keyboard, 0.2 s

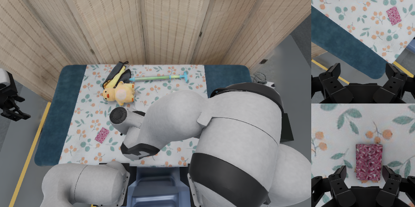R -145 829 166, 0 100 1, 89 0 -45, 68. L -553 546 208, 0 100 0, 56 0 -83, 85. Camera 873, -1 92 39, 100 1 0

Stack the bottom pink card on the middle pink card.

R> a24 r3 s2 x1
